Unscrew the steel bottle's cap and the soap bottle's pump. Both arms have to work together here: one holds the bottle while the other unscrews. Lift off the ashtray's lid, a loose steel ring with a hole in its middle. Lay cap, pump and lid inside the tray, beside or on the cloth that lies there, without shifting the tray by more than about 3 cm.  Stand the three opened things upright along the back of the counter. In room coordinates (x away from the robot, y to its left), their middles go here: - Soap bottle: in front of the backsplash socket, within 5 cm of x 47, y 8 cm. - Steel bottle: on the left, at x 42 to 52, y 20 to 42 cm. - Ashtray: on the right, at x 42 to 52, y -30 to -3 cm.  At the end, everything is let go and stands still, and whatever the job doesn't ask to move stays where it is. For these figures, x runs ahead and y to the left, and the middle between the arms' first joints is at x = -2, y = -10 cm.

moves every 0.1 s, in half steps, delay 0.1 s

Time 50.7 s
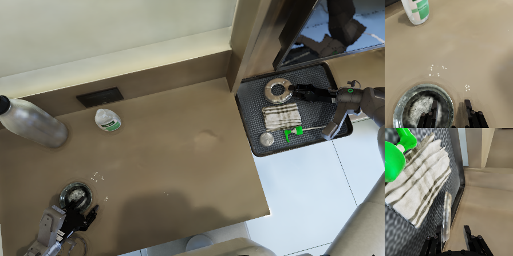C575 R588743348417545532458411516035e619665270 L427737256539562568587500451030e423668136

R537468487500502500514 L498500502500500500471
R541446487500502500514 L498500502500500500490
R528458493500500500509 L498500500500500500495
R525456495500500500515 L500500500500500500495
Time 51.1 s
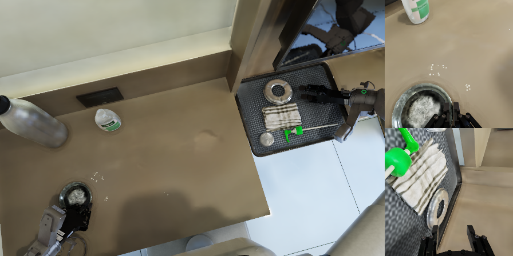C575 R595735345417545532458411517051e624659266 L427737257539562568587500451006e423668136

R526450491500500500513 L500500500500500500495
R534444492502502498508
R517466495
R515466495502500500509 L500484500
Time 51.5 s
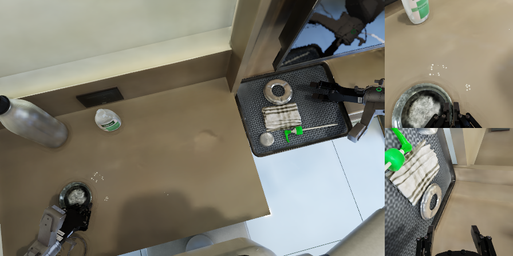C575 R600728343417546532457411517061e628655263 L427737257539562568587500451006e423667136

R522456492500498500508 L500466500
R521466498502500500505 L502464500
R507484503 L502476500
L502484500
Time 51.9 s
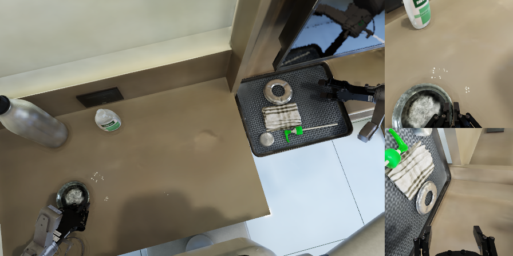C575 R603723342417546532457411517069e630653261 L427732257539562568587500451006e423666135

L502484500
L502484500
L502484500
L502488500
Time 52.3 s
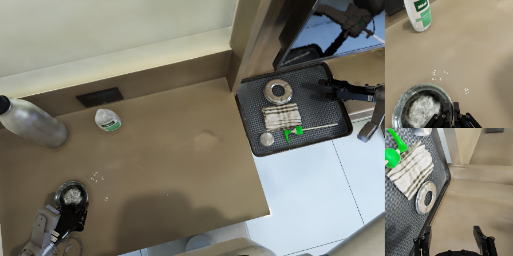C575 R603722342417545532458411516069e630653261 L427729257539562568587500451006e424666135

L502494500
hold
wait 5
L519500516500502500495
L537500531500504500495
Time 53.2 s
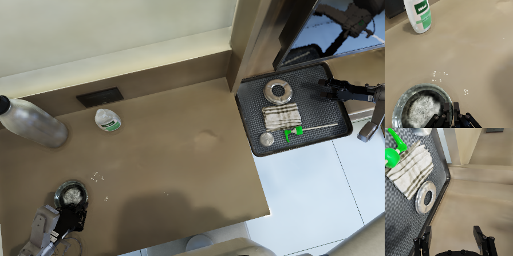C575 R603722343417545532458411516069e630652261 L429729258539562568587499450006e422667137

L553498544502508500495
L554498547502508500495
L556496547502508500495
L556496547502508500495
